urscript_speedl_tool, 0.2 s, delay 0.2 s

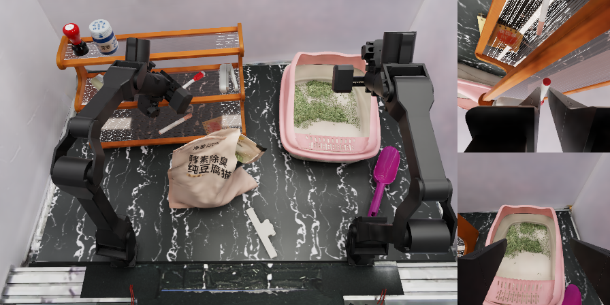R 304 659 622, 2 62 78, 100 0 -2, 86. L -174 772 696, 47 72 51, -70 -4 71, 7. Camera 951, -4 85 53, 100 4 0

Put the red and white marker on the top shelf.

speedl(in_tool([0.000, 0.000, 0.000, 0.00, 0.00, 0.00]), a=5) # right
rq_move(0) # right
speedl(in_tool([0.009, -0.025, -0.018, 0.03, -0.02, -0.03]), a=5) # left
rq_move(255) # left
